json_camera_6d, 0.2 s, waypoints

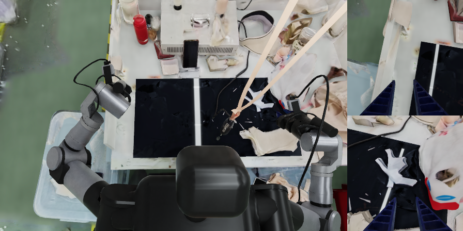R 481 -19 1150, -15 -45 88, 96 -29 2, 32. L -235 -110 1090, -11 -26 96, 98 -21 6, 31. Camera 1224, 0 -29 -96
{"right": {"position": [0.481, -0.019, 1.150], "rotation": [-0.241, -0.845, -0.477, 0.958, -0.285, 0.021], "gripper": 0.032}, "left": {"position": [-0.235, -0.110, 1.090], "rotation": [-0.183, -0.945, -0.272, 0.977, -0.207, 0.059], "gripper": 0.031}}

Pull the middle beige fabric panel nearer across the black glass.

{"right": {"position": [0.416, 0.080, 1.182], "rotation": [-0.276, -0.891, -0.360, 0.950, -0.309, 0.037], "gripper": 0.032}, "left": {"position": [-0.235, -0.110, 1.090], "rotation": [-0.184, -0.944, -0.275, 0.976, -0.208, 0.062], "gripper": 0.032}}
